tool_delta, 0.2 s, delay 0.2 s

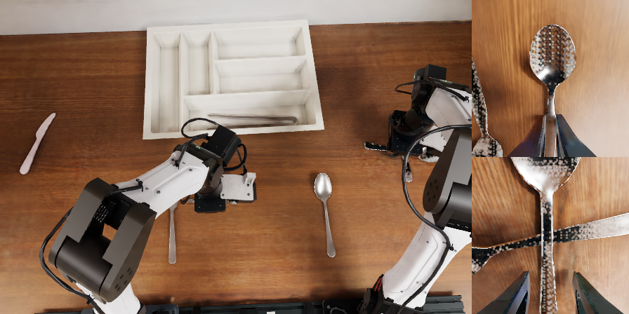R 379 875 370, -1 100 0, -18 0 -98, 36. L -52 882 243, 8 100 1, 4 0 -100, 10. Camera 898, 0 93 37, 100 0 0

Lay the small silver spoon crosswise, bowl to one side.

R501503510498500499501 L500500500500500500490
